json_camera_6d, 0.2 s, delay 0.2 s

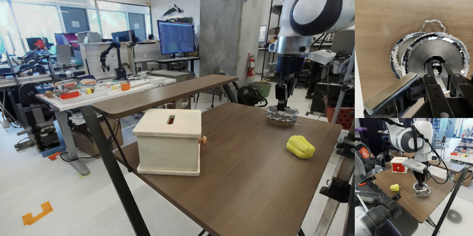R 355 -42 635, 5 92 38, -68 31 -67, 17. Camera 287, -4 -93 -37
{"arm": {"position": [0.355, -0.042, 0.635], "rotation": [0.734, 0.229, -0.639, -0.677, 0.310, -0.667], "gripper": 0.017}}

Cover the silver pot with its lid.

{"arm": {"position": [0.353, -0.048, 0.635], "rotation": [0.745, 0.218, -0.630, -0.666, 0.301, -0.683], "gripper": 0.000}}
